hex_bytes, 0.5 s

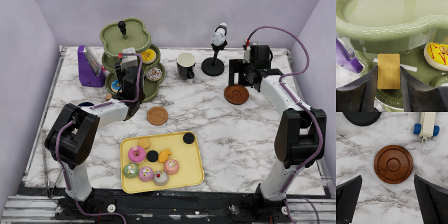R 297 821 640, -3 70 71, 100 0 5, 86. L -164 778 663, -33 10 94, 94 1 33, 35. Camera 955, 0 86 51, 100 0 0

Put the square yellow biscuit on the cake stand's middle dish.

8008008008008008000007FF8028007FF7F7818700
